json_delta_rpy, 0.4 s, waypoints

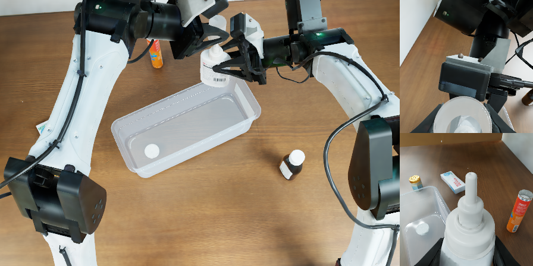R 447 -26 209, 9 94 -32, 100 -10 -1, 35. L 447 -26 312, 18 -85 -50, -98 -20 -2, 31. Camera 25 28 894, 37 -1 -93, -6 -100 -1

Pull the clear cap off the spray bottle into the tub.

{"right": {"position": {"x": -0.2, "y": -6.0, "z": -11.2}, "rotation": {"roll": -0.6, "pitch": -1.0, "yaw": -0.2}, "grip": 0.21}, "left": {"position": {"x": 4.8, "y": 9.6, "z": 8.1}, "rotation": {"roll": -1.0, "pitch": 1.4, "yaw": 0.1}, "grip": 0.18}}
